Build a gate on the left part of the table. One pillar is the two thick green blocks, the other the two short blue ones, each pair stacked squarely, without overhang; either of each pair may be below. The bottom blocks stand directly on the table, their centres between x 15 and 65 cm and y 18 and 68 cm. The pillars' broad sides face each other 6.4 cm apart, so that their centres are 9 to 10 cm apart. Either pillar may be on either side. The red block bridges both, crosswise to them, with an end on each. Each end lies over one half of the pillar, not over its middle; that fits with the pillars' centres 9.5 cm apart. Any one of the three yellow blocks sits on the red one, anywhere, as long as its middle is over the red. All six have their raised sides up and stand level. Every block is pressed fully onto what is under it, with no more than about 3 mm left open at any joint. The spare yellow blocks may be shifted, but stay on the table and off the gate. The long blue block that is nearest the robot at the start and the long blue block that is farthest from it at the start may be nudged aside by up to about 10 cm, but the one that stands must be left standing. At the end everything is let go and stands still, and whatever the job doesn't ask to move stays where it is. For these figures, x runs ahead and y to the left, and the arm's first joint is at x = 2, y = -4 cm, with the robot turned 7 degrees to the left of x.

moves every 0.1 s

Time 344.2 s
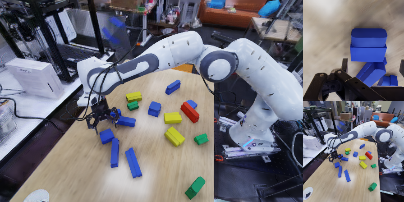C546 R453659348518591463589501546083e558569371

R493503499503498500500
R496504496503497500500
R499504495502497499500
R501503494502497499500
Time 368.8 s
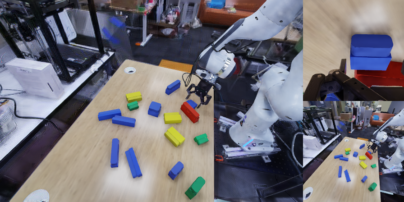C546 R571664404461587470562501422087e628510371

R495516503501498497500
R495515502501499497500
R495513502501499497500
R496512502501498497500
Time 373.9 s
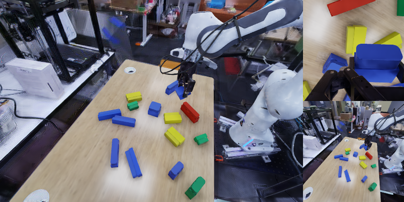C546 R544623382499598478517479404064e643509349

R473511468494514474490
R474512467494514474490
R477513465494513474490
R479514463494513474490
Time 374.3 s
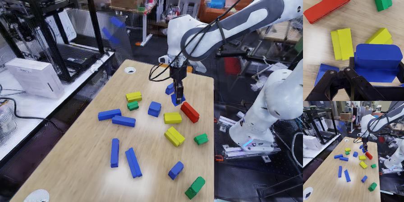C546 R538624372516595474495474403064e630508354

R482515461494513474490
R484515459494513474490
R487515458493513474490
R489514456493513474490
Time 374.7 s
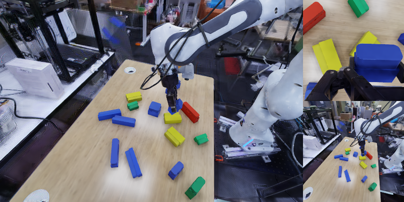C546 R535627361531589467473475407064e617510359

R492514454493513474490
R494514450492513475490
R497515446491514475490
R499515444490514475490
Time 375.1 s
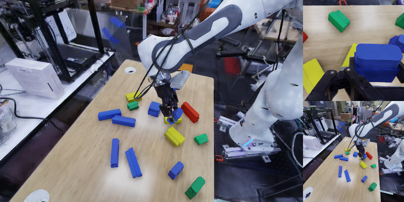C546 R535630349544580460454482413064e607514363

R503516444490514474490
R505516444489513474490
R503512457491509481490e463520507
R505513458491509481490e465520505
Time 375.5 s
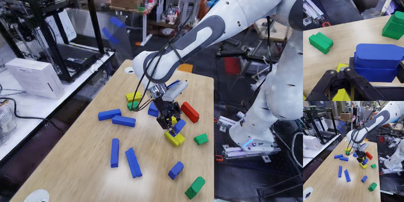C546 R537635337553569450440488421064e598518365

R507514456491510481490
R507511463492508483490
R509514464492507484490
R511515466491506485490
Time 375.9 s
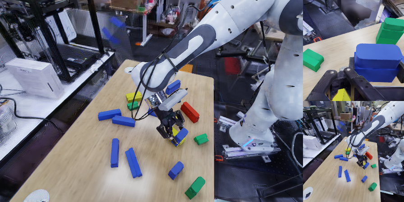C546 R539638328556560443432494427064e593521365

R511514469492505486490
R510516473492504488490
R508517476493504489490
R506516478493504491490
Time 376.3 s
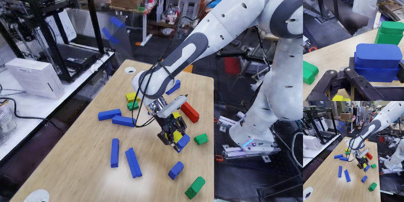C546 R542641323558554440429498430064e590523366

R504513481494503493490
R502513484494502494490
R500513486495502495490
R499514486496502496490
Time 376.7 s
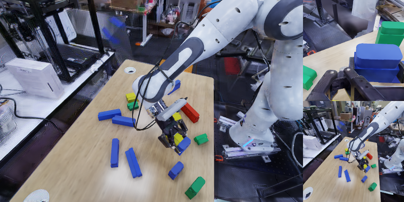C546 R543644322560551438428500431064e587525367

R498514487496501497490
R498514487496501497490
R498512487495501497490
R498511488495501497490
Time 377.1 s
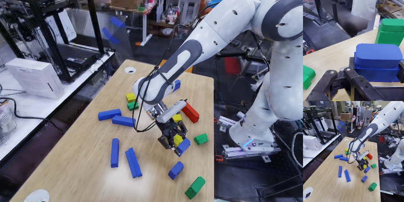C546 R543646321560551438428500431064e586526367

R498510489495501497490
R498509489495501497490
R497508489495501498490
R497508489495501498490
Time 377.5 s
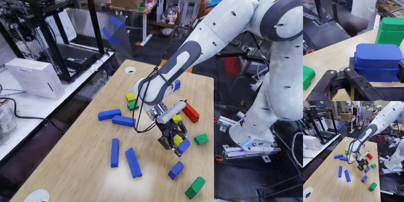C546 R543647321560550438427501431064e585526367

R497507489495501498490
R498507489495501498490
R498506491496500498490
R498505494497499499490
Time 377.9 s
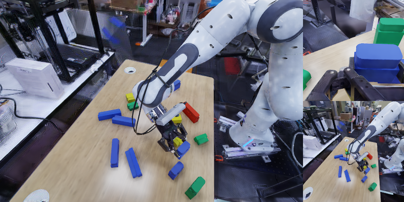C546 R543649319560548436427500432064e584528367

R498502497
R499499499
R500496500
R501495501
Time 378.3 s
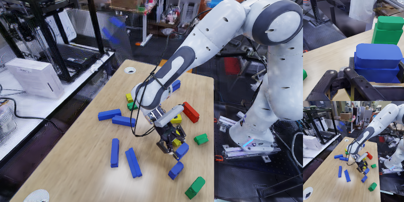C546 R542650318560547435427499432064e582529367

R502495501
R503496501
R503497501
R502498501
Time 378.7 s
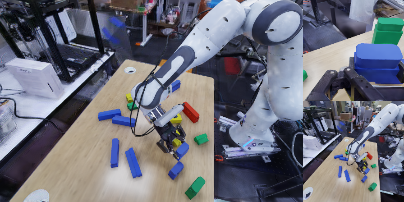C546 R542649318560546435427499431064e582529367

R502498501
R502498501
R502498501
R502499501
R503500501
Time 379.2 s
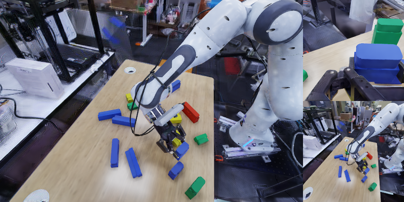C546 R542648318560547435427499431064e582529367

R503501500
R503501500
R501501500
hold
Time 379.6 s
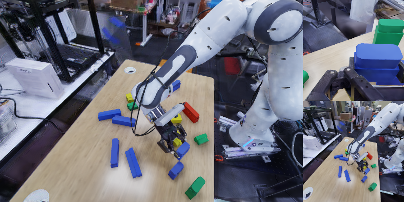C546 R543648318561547436427499431064e583529367

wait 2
R498501495
R496502490
R492502480
R489503472
R488504470
R487505472
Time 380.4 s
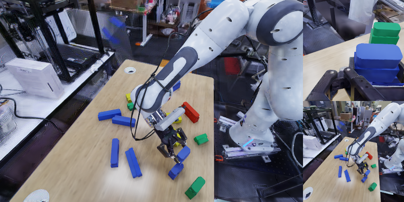C546 R542648312561547436428498430064e582529365

R486505476
R485506480
R486506484
R486508485
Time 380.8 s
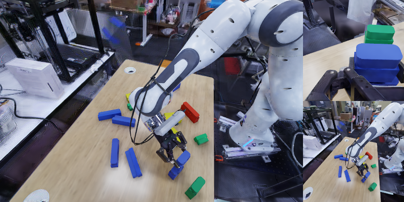C546 R541648308561548437428498430064e582529363

R487510486
R487510486
R488511487
R488512489
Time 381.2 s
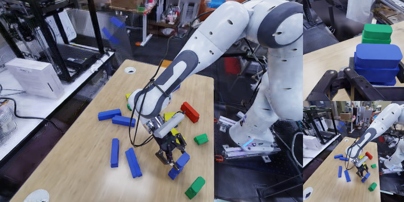C546 R541649306561548437428498430064e581530363

R489511490
R489511491
R490509492
R490508492
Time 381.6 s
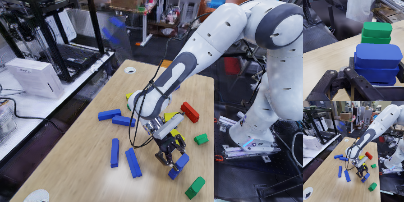C546 R540650306561548437428499430064e580530363

R490507492
R490506492
R490506492
R491506493
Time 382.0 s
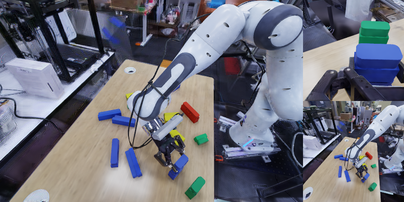C546 R539651305560548436428499431064e579531363

R494505495
R496503498
hold
R500498501
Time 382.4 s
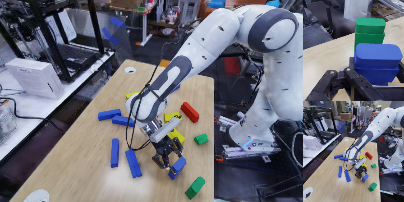C546 R537653304560547436427499431064e577534364

R501497501
R502497501
R502497501
R502497501
R502497501
R502497501
R502497501
R502497501
R503498501
R503499501
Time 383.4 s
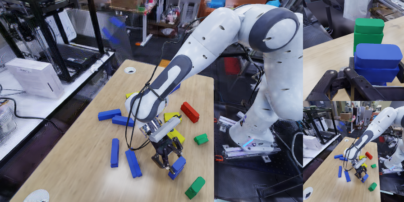C546 R537652304560547436427499431064e577533363

R504499501
R503500501
R502500501
hold
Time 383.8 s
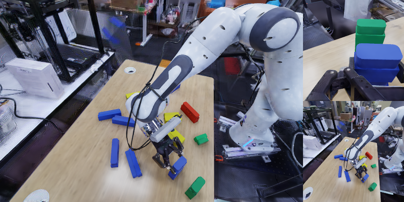C546 R538652304560547436427500431064e578533363

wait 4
R499500500
R499501500
R498502500
R499503500
R499504500
R499504500
R499506500
R499507500
R499510500
R498513500
R498514500
R497516500
R497519500
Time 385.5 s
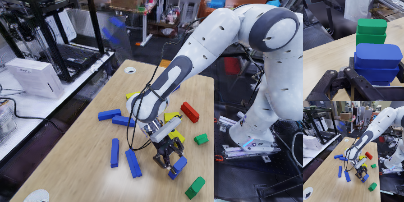C546 R538653304561547436427500431064e577533364

R496520500
R496521500
R496522500
R496521500
